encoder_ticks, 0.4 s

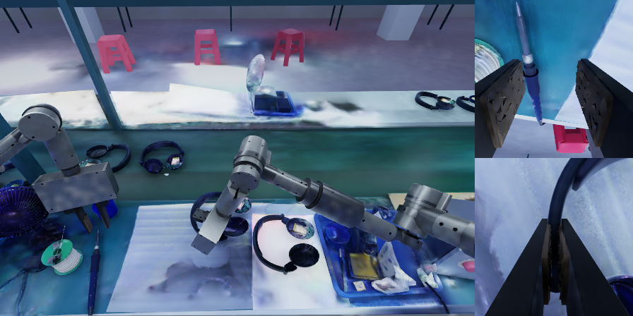R joints 152 -102 -126 -85 45 92 9, 395 86 50, 14 34 -93, 92 -39 0, 3. L joints 60 74 -74 -107 -66 118 -75, 406 372 88, -26 -8 -96, 31 -95 0, 36. Torso joints 142. Base. Camera 81 0 623, 74 0 -68, 0 -100 0
3781,889,615,1079,2556,3098,2153,3,2725,2887,1209,825,1296,3394,1192,36,142,0,0,2048

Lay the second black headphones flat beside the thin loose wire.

3781,862,562,1018,2561,3109,2207,0,2725,2887,1209,825,1296,3394,1192,36,142,0,0,2048
